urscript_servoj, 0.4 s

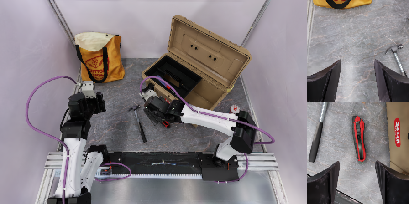R joints 64 91 74 -41 22 16, 206 10 154, 53 30 -79, 63 -76 14, 65. L joints 2 36 46 -38 1 1, 236 313 235, 88 3 -48, 3 -100 -1, 56. Camera -166 9 954, 49 3 -87, 1 -100 -3
servoj([1.1094, 1.5890, 1.2907, -0.7196, 0.3810, 0.2744]) # right
rq_move(54) # right
servoj([0.0428, 0.6287, 0.8060, -0.6714, 0.0125, 0.0168]) # left
rq_move(81) # left

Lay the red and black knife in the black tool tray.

servoj([0.9907, 1.6571, 1.1867, -0.6020, 0.2094, 0.1318]) # right
rq_move(51) # right
servoj([0.0206, 0.6365, 0.7798, -0.7140, 0.0021, 0.0084]) # left
rq_move(79) # left
